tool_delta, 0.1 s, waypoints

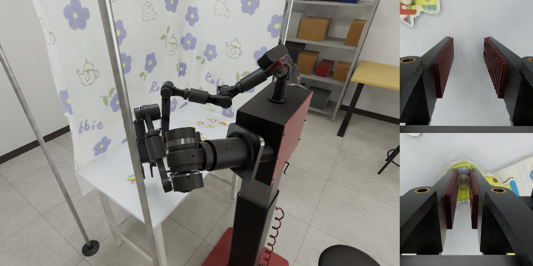R -207 881 1125, -10 100 -1, -8 0 100, 11. L -265 869 892, 0 100 1, 97 0 24, 31. Camera 931, 0 56 83, 100 0 0

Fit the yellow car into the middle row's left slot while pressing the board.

R498530500495499540489 L500500500500500500501
